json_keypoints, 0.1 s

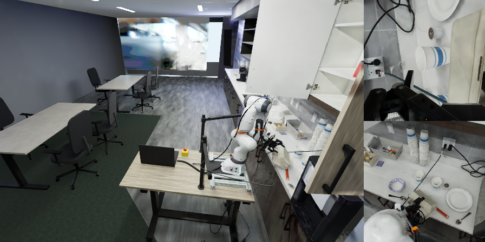R 429 189 174, 87 -30 -39, -37 14 -92, 87. Camera -340 -1300 1191, -13 88 -46, 99 15 0
{"arm": {"points": [324.7, 224.8, 221.2, 448.6, 180.9, 223.4, 409.1, 196.2, 124.6]}}

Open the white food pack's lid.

{"arm": {"points": [362.7, 201.3, 255.0, 486.5, 157.4, 262.4, 449.9, 169.4, 161.8]}}
